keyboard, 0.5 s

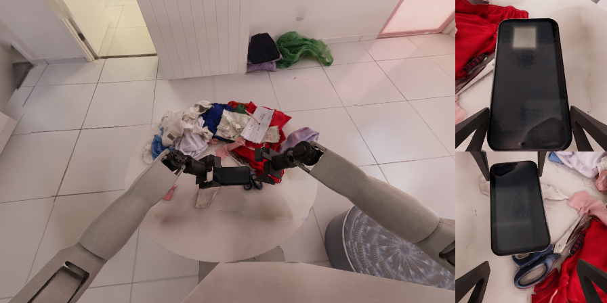R 104 684 286, -66 75 7, 10 0 99, 89. L -50 721 273, 71 70 -1, -1 0 -100, 83. Base. Head 0 62. Camera 845, -2 88 47, 100 2 0

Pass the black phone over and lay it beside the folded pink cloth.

R> d58 f7 w6 i1 e13 j3 x26 L> a59 r1 w2 q11 x11
